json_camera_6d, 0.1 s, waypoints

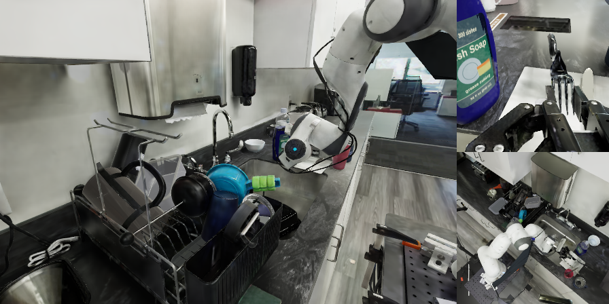R 362 -1 1047, 40 2 92, 90 14 -40, 24. Camera 437, -1 -94 -34
{"arm": {"position": [0.362, -0.001, 1.047], "rotation": [0.141, -0.989, -0.036, 0.905, 0.144, -0.401], "gripper": 0.024}}

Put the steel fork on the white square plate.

{"arm": {"position": [0.352, 0.045, 1.071], "rotation": [0.143, -0.990, 0.012, 0.915, 0.128, -0.382], "gripper": 0.000}}
